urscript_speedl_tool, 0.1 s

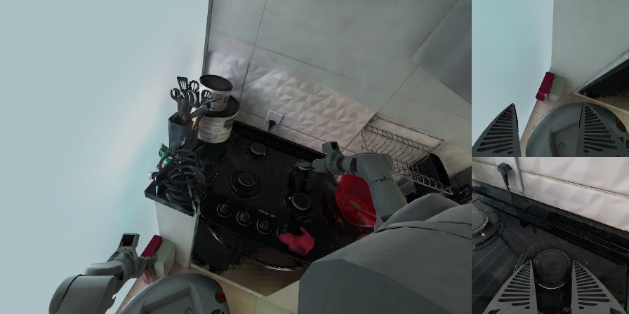R 501 627 656, -14 76 64, 98 1 20, 70. L -187 844 236, -2 90 43, 100 0 5, 119. Base. Head -26 48. Camera 662, 16 70 70, 98 -22 0

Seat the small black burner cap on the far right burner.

speedl(in_tool([-0.001, -0.002, -0.007, -0.03, 0.19, -0.04]), a=5) # right
rq_move(153) # right
speedl(in_tool([0.000, 0.000, 0.000, 0.00, 0.00, 0.00]), a=5) # left
rq_move(2) # left
set_base([0.000, 0.000, 0.00])
set_head([0.00, 0.00])
